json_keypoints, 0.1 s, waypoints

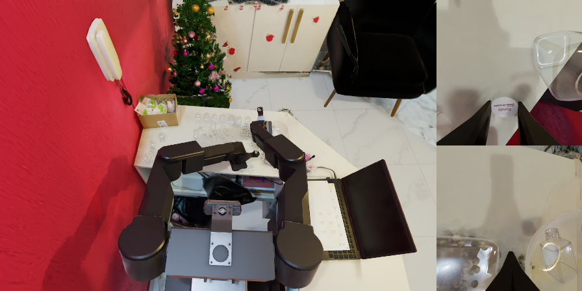R 662 -210 24, 44 -29 -85, -4 -95 31, 0. L 452 -68 12, 1 -1 -100, -94 -33 0, 29. Camera -93 6 1211, 48 1 -88, 4 -100 1
{"right": {"points": [609.5, -174.3, 126.0, 662.1, -200.1, 20.8, 661.3, -219.1, 26.9]}, "left": {"points": [451.1, -66.6, 132.2, 428.7, -75.6, 12.1, 474.8, -59.5, 12.2]}}

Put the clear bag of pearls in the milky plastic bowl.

{"right": {"points": [610.0, -173.4, 122.0, 661.9, -196.8, 15.9, 661.2, -215.9, 21.7]}, "left": {"points": [452.3, -58.9, 156.9, 433.9, -65.3, 36.6, 473.9, -51.4, 37.2]}}
